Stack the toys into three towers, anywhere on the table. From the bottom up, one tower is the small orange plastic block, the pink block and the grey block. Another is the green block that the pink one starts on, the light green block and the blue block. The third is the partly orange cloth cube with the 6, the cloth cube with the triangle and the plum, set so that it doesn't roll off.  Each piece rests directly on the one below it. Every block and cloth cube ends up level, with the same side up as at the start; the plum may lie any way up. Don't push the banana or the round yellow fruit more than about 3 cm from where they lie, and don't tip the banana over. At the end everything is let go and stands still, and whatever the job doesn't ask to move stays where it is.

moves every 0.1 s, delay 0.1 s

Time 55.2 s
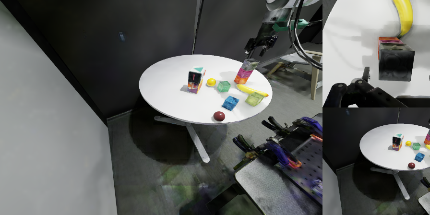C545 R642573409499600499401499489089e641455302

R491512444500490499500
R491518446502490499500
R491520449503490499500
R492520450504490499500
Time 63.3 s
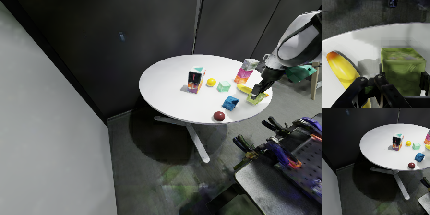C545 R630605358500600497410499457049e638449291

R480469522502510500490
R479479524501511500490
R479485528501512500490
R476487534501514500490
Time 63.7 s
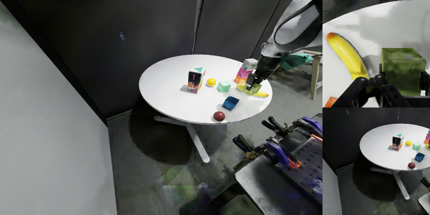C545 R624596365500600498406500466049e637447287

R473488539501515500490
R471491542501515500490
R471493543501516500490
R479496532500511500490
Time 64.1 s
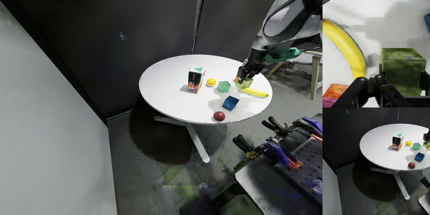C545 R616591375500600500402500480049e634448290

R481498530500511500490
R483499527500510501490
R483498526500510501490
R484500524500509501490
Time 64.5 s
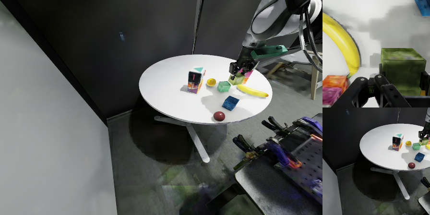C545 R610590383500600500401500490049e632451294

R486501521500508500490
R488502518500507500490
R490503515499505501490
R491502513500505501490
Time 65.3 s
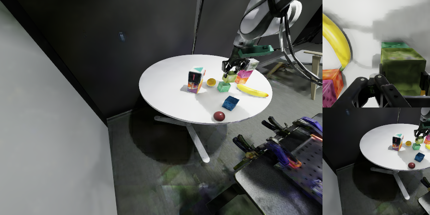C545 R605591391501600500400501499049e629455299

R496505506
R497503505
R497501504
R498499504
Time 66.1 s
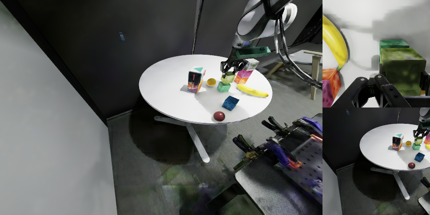C545 R603593392500600500400500500049e628456301

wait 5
R500503501
R500505502
R500506502
R500507502
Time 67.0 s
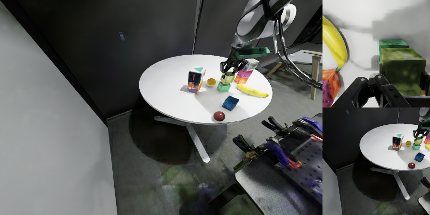C545 R603593392500600499400500500049e628457302

R500509503501499500490
R500507503
R500506503
R500505503
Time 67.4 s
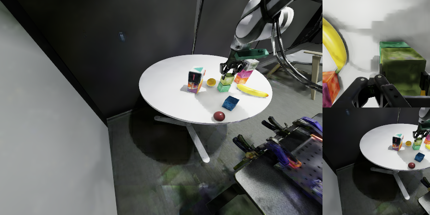C545 R603596392500600499400500500049e628458303

R500504503
R500504503
R500503503
R499503503
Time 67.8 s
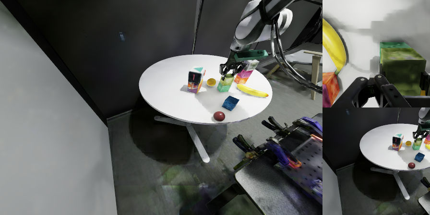C545 R604597392500600498400500500049e627458303

R499502503
R499502503
R499502503502499501528
R499502503502499501528
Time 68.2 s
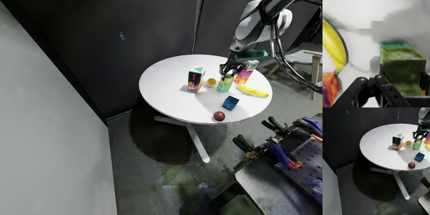C545 R604597392500600499400500500049e627458303

R500502503502499501528
R500501501501499500519
R500501499501499500510
hold
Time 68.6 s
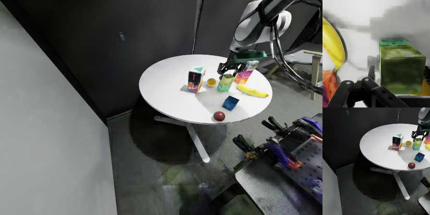C545 R603597394500600500400500500076e627459304

R501499498
R501499497
R501499497
R501499497
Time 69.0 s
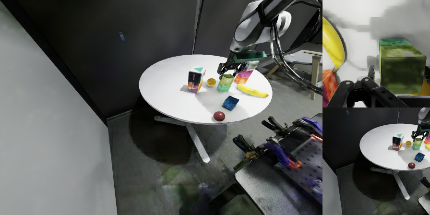C545 R603598394500600501400500500076e627459304

R501498498
R500498499
R500497499
R500497499
R500497499
R501498499
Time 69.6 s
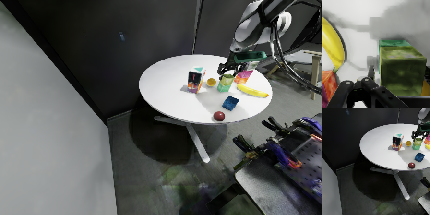C545 R603598393500600501400500499076e627459304

R501499499
hold
hold
hold
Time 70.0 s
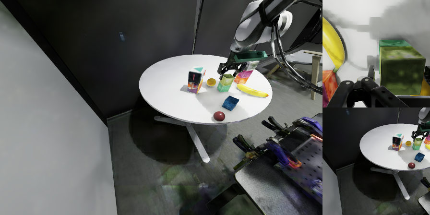C545 R603597393500600501400500499076e627458303

R501491498498500500512
R502482495498500499512
R500471486497498499509
R499463477497496499500
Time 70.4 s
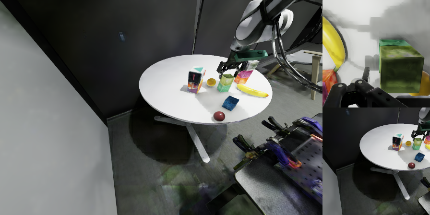C545 R603595393500600501400500499089e628457302

R497468465498490499500
R495476455498484499500
R493486449498480500500
R493493447499479500500
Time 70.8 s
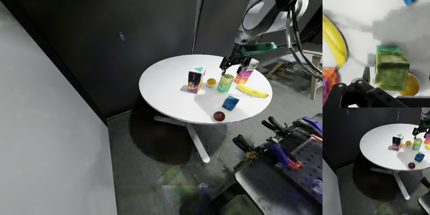C545 R602587385500600500401500489089e629452294

R493496449500478500500
R493497452501478500500
R492499454501478500500
R492500455502478500500
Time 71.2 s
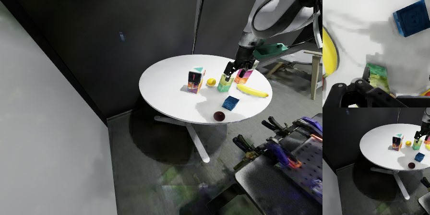C545 R599586370500600498405499468089e631447286

R493505459502479500500
R494508464502481500500
R496509471501484500500
R497511480501487500500
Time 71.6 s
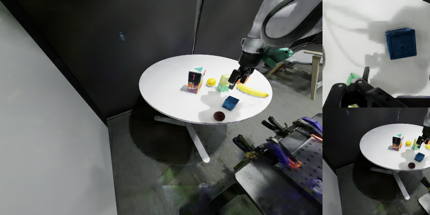C545 R596589358500600499414500449089e632444280

R497512488501489501500
R497512493501491501500
R497511496501493501500
R496511498501494500500
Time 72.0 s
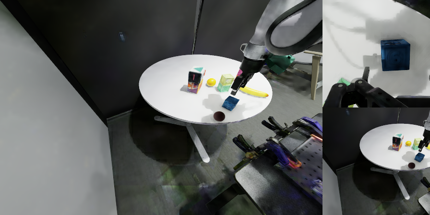C545 R596592352500600499420500440089e631444279

R496509501500496500500
R496510503
R496512505
R496514505
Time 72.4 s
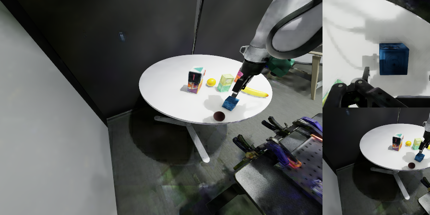C545 R596593351500600499423500437089e631444279

R496513505
R496511505
R496508506
R496505506
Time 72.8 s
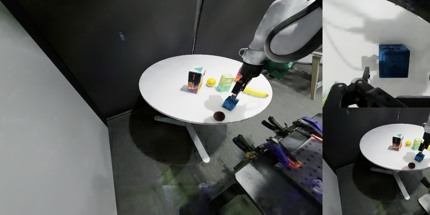C545 R596595350500600499423500437089e631445281

R496504506
R496504506
R496504506
R496503505
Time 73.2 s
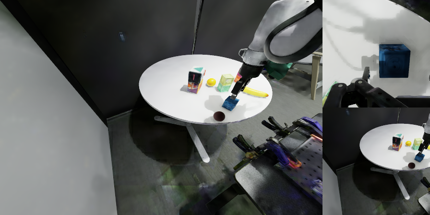C545 R596596351500600499423500436089e630445281

R497502505
R498501504
R499500502
hold
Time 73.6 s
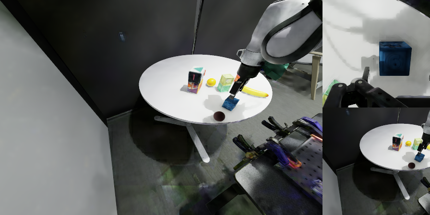C545 R595597352500600499423500436089e630446283

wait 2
R501499499
R501499499
R501499499
R501499499
R501499499
R501499499
R500509500501499500488
R500519501502499501488
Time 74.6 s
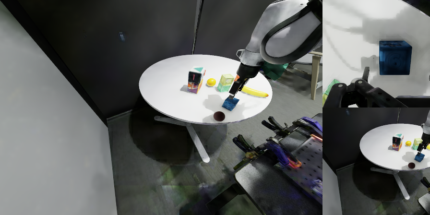C545 R595597352500600499423500436087e629446284

R499519501502500501491
R500524501
R500524501
R501523501
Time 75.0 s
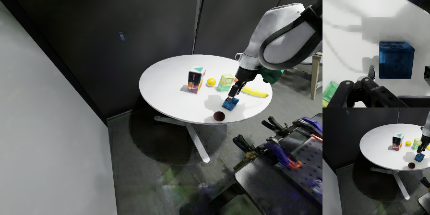C545 R595601352500600500424500435076e628447286

R501519502
R501516503
R501514504
R501513505
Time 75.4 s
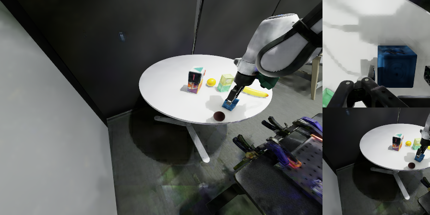C545 R594606351499600500424500435076e627450290

R501514506
R501511506
R502510506
R502508505500500500500
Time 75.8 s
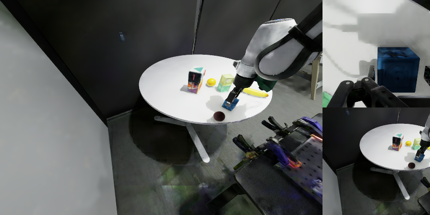C545 R595609351499600500424499435076e626451292

R502506504500500499495
R502505503500500499495
R502504503500500499491
R503503502500501499494
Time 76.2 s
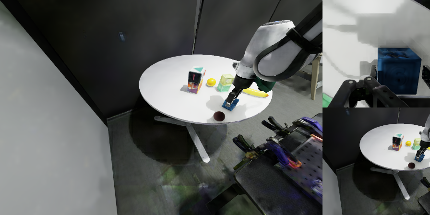C545 R595610351499600500424499435070e626452293

R503503502500501499460
R503503503500501499460
R503503502500500499460
R502503502500500499460
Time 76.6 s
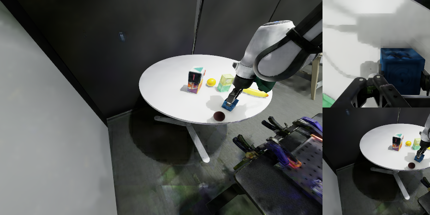C545 R595610351499600500424499435050e626452293

R502503502500500499460
R502503502500501499460
R502503502500501499460
R502503502
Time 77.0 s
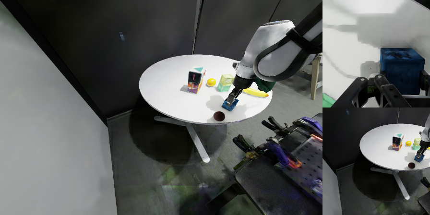C545 R595610351500600500424499435049e626452293

R502503502
R502503502
R502503502
R502503502
R502503502
R502503502
R502503502
R502503502
R502503502
R502503502
R502503502
R502503502
R502503502
R502503502
R502503502
R502503502
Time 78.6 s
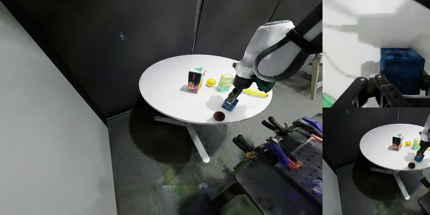C545 R595610351500600500424500435049e626452293

R503495500499500499490
R504487497498500499490
R505470498498502499490
R505454500498504499490
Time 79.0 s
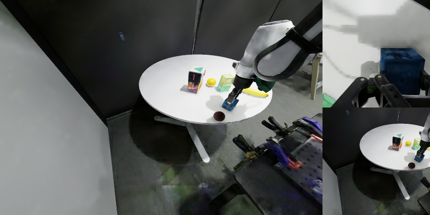C545 R595609351500600499424500435049e626451292

R504440506499511500490
R504432511500517501490
R505433519501521501490
R507437525501523501490
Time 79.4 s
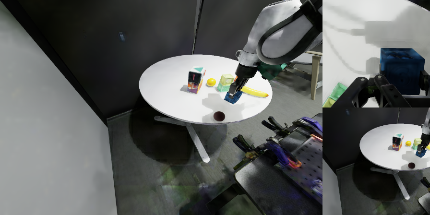C545 R596596355502600499418501443049e629446284

R508448531500523502490
R507458535499522502490
R507469539499521502490
R506477541499520502490
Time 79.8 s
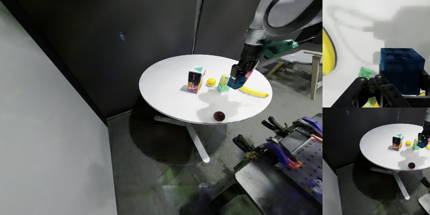C545 R599581365502600501407502463049e633443278

R504484542499519502490
R503490542498518502490
R502495540497517502490
R501499537497515502490
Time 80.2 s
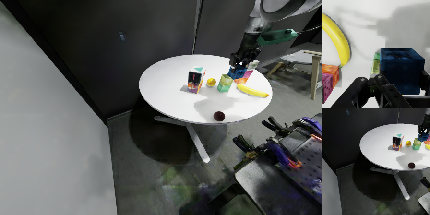C545 R602575378502600502402502481049e633445282

R500500531497513502490
R498503525498510503490
R497504520498508503490
R496505515498506503490
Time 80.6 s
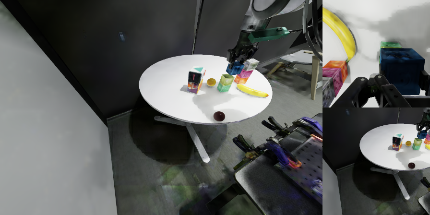C545 R604575388502600502400502494049e631448289

R496504512497505503490
R496503510497504503490
R496504507498503502490
R496505505498503502490
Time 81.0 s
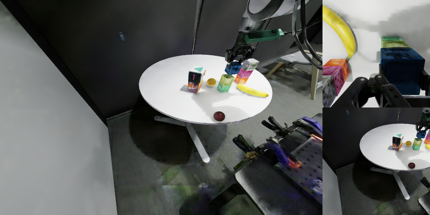C545 R604577391502600501400502498049e631450292

R495507503498502502490
R495504502498501503490
R495502501498501503490
R495500501499501503490
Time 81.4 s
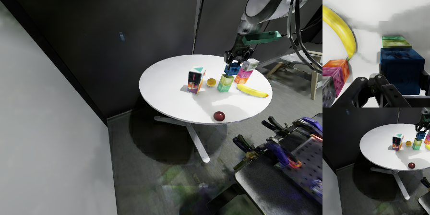C545 R605579392502600501400502499049e630451294

R495498500499501503490
R495498500499501503490
R495498500499501503490
R495498500
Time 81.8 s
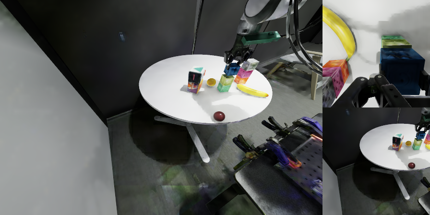C545 R604579393502600500400502500049e630451294

R497499499
R498499498
R498500498
hold
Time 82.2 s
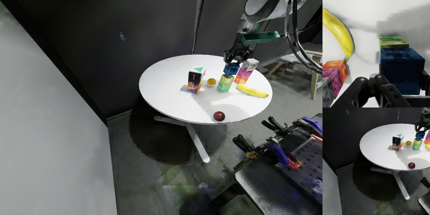C545 R604579393500600500400500501049e630451294

hold
hold
hold
hold
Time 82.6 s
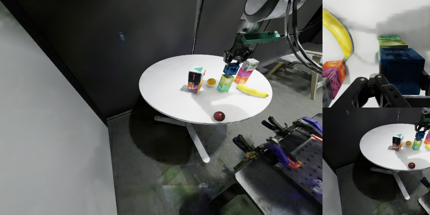C545 R603579392500600500400500500049e630451294

R501503501
R501506502501499500490
R500506502
R500508502
R500509502
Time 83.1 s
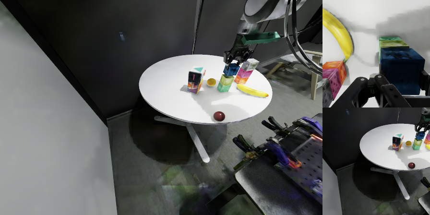C545 R604579392500600499400500499049e630451295

R500508503
R499507504
R499506505
R499505505
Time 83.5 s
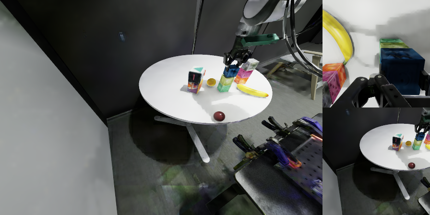C545 R604581392500600498400500499049e630452295

R499505505
R499505505
R499504505
R499503505
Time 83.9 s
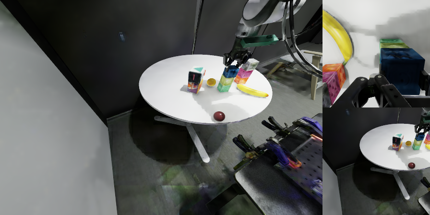C545 R604582392500600498400500499049e630452296

R499503505
R499502505503500501528
R499502503502500501528
R500502501501500500528
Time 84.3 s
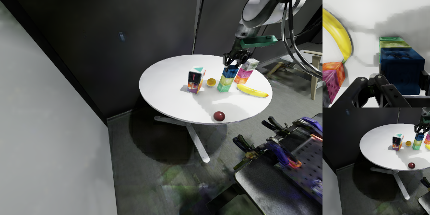C545 R604583393500600500400500499053e630453296

R500501499501500500519
R500501498500500500510
R500500498
R501500497
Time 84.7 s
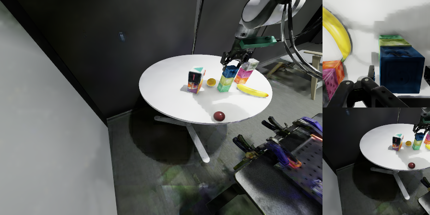C545 R603583393500600500400500499076e630453296

R501500498
R501500498
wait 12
R501490497499500500512
R501482494498500499512
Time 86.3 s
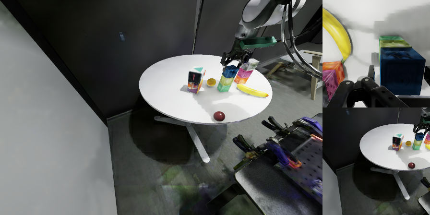C545 R604583393500600500400500499078e630453296

R498472486498500499509
R494466478
R488473468
R483482460499499499500
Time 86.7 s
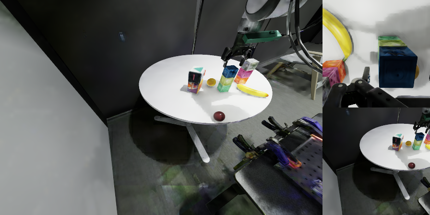C545 R603576391499600500400499499089e631450292

R480493454
R479501452499499498500
R479504455500499498500
R480505458501499499500
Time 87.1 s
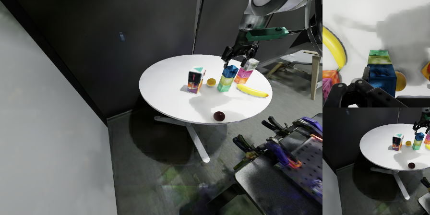C545 R597574379499600498400499496089e631446284

R481506460502499499500
R481505461
R481505460502499499500
R480504459
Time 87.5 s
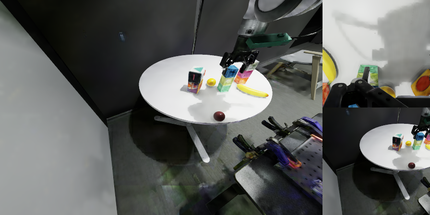C545 R590576367498600498400498493089e631444279

R480504459502499498500
R480504459502499498500
R480505459502499499500
R481506460502499499500
